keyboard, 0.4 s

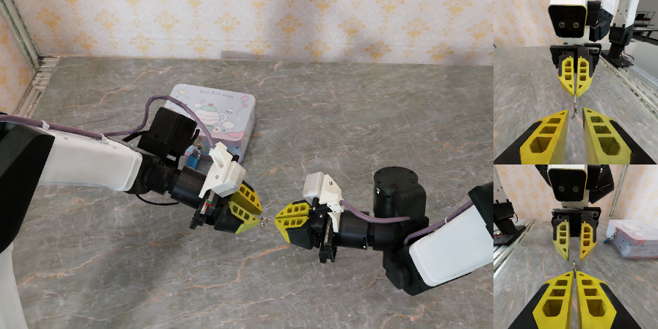R 46 609 365, -94 21 25, 26 0 97, 1. L 0 606 377, 91 33 -26, -27 -3 -96, 17. Camera 697, -1 78 62, 100 2 0

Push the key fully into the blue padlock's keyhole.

R> x1 L> d10 f2 s4 x1
